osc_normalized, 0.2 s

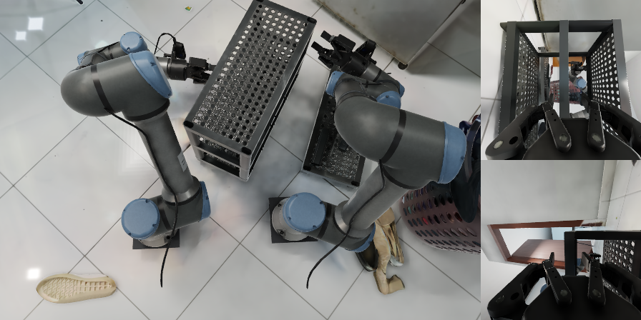R 534 -324 347, 53 81 25, 12 22 -97, 61. L 514 5 197, -14 -99 0, 0 0 100, 61. Camera -123 -33 1273, 28 -3 -96, -4 -100 1

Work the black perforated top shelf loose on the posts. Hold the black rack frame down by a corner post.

[0.043, 0.060, 0.017, 0.006, 0.001, 0.001, -0.41, -0.004, -0.058, 0.001, 0.001, -0.002, -0.007, -0.40]
